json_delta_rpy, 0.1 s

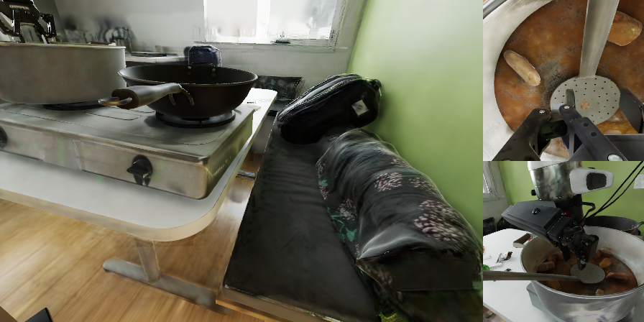R 436 428 257, 2 -19 -98, 100 5 1, 52. Camera 259 -478 287, 71 50 -50, 60 -80 5

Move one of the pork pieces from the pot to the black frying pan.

{"arm": {"position": {"x": -0.6, "y": -14.3, "z": -0.1}, "rotation": {"roll": 0.8, "pitch": 0.1, "yaw": -0.3}, "grip": 0.66}}
